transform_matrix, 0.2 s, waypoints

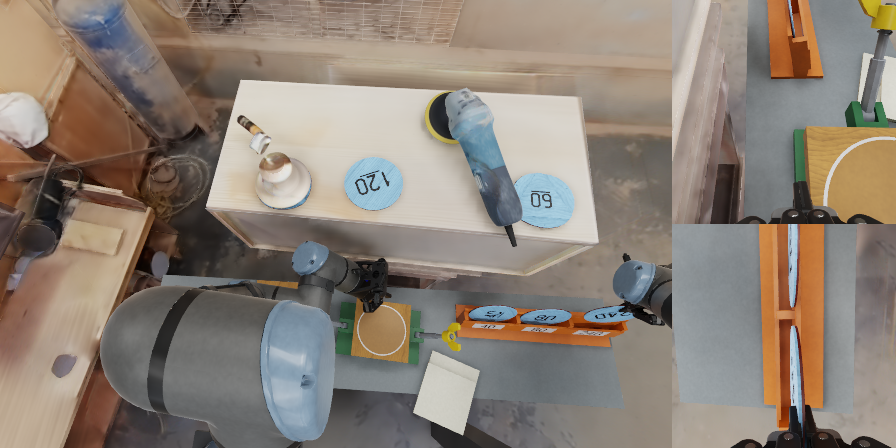R 406 -593 857, -19 0 -98, 98 -1 -19, 5. L 412 -9 814, -10 -61 -79, -100 7 7, 0. Camera 252 84 1770, 35 5 -94, 6 -100 -3
right matrix: 0.012 0.981 -0.191 0.406 1.000 -0.012 0.002 -0.593 0.000 -0.191 -0.981 0.857; gripper: 0.005
left matrix: -0.015 -0.995 -0.096 0.412 -0.789 0.071 -0.611 -0.009 0.615 0.066 -0.786 0.814; gripper: 0.000

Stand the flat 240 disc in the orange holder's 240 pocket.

right matrix: 0.013 0.984 -0.179 0.398 1.000 -0.013 0.001 -0.592 -0.001 -0.179 -0.984 0.824; gripper: 0.000
left matrix: -0.009 -0.995 -0.098 0.411 -0.787 0.068 -0.614 -0.008 0.617 0.071 -0.783 0.813
